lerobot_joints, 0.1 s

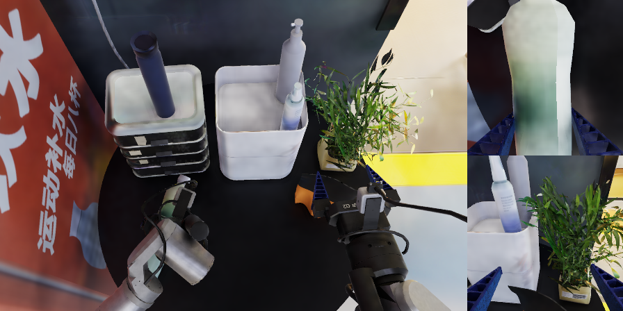R joints 1 -52 21 -142 17 48 -30, 439 -216 298, 97 14 -21, 15 -99 0, 103. L joints -23 19 -32 -110 -3 102 72, 373 185 75, 40 23 -89, -28 -89 -36, 62. Camera 154 7 1059, 39 1 -92, 1 -100 0
{"right_j1.pos": 1.2, "right_j2.pos": -52.0, "right_j3.pos": 21.1, "right_j4.pos": -141.8, "right_j5.pos": 16.7, "right_j6.pos": 47.8, "right_j7.pos": -29.6, "right_grip.pos": 100, "left_j1.pos": -22.5, "left_j2.pos": 19.5, "left_j3.pos": -31.6, "left_j4.pos": -110.2, "left_j5.pos": -3.2, "left_j6.pos": 102.4, "left_j7.pos": 72.0, "left_grip.pos": 60}

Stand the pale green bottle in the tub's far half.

{"right_j1.pos": 1.2, "right_j2.pos": -52.0, "right_j3.pos": 21.1, "right_j4.pos": -141.8, "right_j5.pos": 16.7, "right_j6.pos": 47.8, "right_j7.pos": -29.6, "right_grip.pos": 100, "left_j1.pos": -21.8, "left_j2.pos": 19.6, "left_j3.pos": -31.8, "left_j4.pos": -112.4, "left_j5.pos": -3.6, "left_j6.pos": 102.1, "left_j7.pos": 71.8, "left_grip.pos": 20}
